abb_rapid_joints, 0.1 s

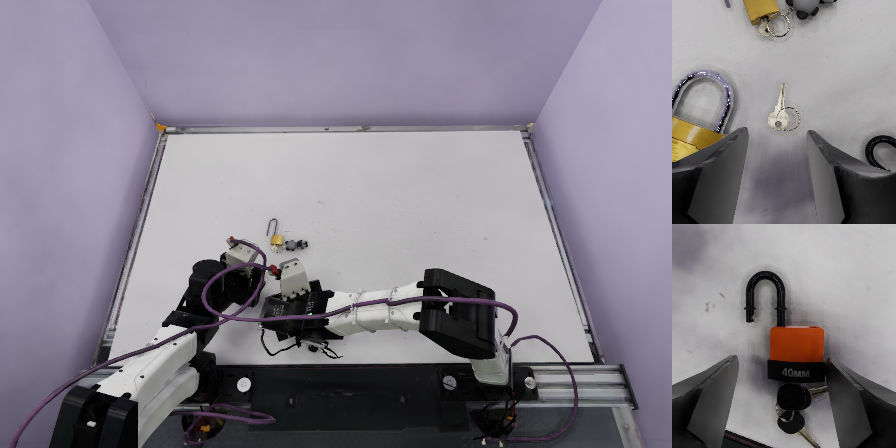R joints 78 114 75 -29 29 52, 145 105 38, 55 24 -80, 37 -93 -3, 69. L joints -14 49 7 9 10 6, 238 217 47, 76 -37 -54, -44 -90 0, 44. Camera -156 7 953, 51 1 -86, 0 -100 -2
T_ROB_R: MoveAbsJ [77.9,113.8,74.9,-28.7,29.2,51.9], vmax, fine, tool0;
T_ROB_R: g_MoveTo 68.5;
T_ROB_L: MoveAbsJ [-14.2,48.6,6.5,9.3,10.3,5.8], vmax, fine, tool0;
T_ROB_L: g_MoveTo 44.2;

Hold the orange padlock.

T_ROB_R: MoveAbsJ [77.7,115.0,73.1,-27.9,28.9,51.9], vmax, fine, tool0;
T_ROB_R: g_MoveTo 69.3;
T_ROB_L: g_MoveTo 44.3;
